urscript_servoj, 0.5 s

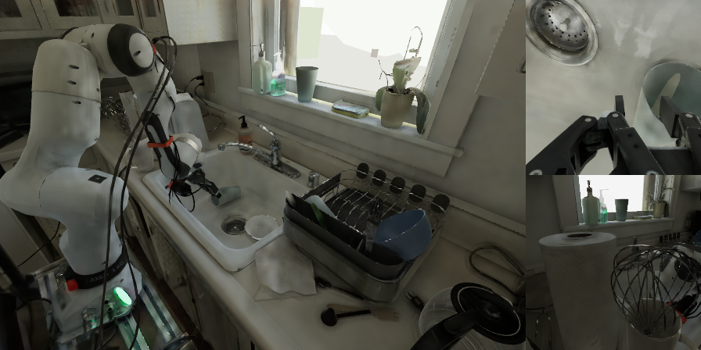R joints 35 28 -8 -133 -90 157 113, 471 204 -101, 47 -25 -85, 1 96 -28, 35. Camera 4 -594 577, 58 61 -54, 73 -69 -1
servoj([0.6194, 0.4828, -0.1367, -2.3294, -1.5708, 2.7414, 1.9659])
rq_move(148)

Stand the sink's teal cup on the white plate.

servoj([0.6367, 0.6165, -0.1685, -2.2349, -1.8022, 2.7519, 2.2179])
rq_move(149)
